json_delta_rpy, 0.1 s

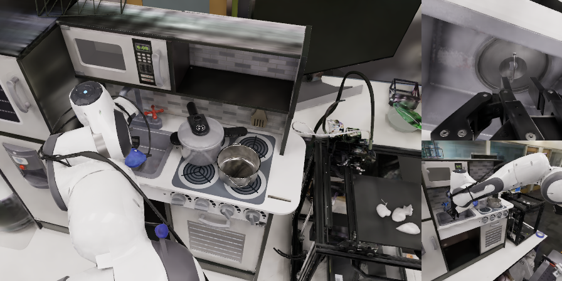R 711 333 523, 30 6 -95, -21 98 -1, 27. Camera 65 -31 1333, 67 10 -74, 15 -99 0

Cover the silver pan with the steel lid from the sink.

{"arm": {"position": {"x": 2.3, "y": 1.3, "z": -9.7}, "rotation": {"roll": 0.0, "pitch": 0.0, "yaw": 0.4}}}
